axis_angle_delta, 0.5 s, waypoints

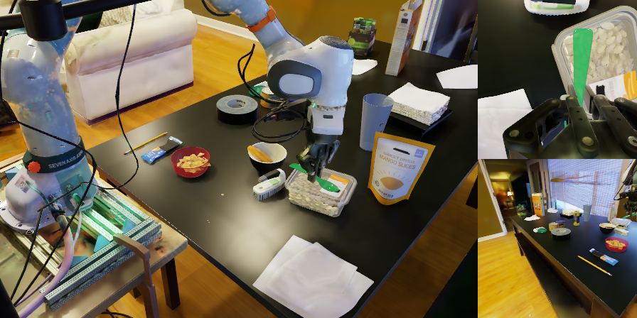R 422 -443 117, -1 2 -100, 98 -18 -1, 16. Camera -312 -816 716, 63 53 -57, 65 -76 0

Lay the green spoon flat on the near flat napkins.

position: -18.9 -11.5 -0.6; rotation: -0.68 -0.73 -0.06 0.8; gripper: 0.0
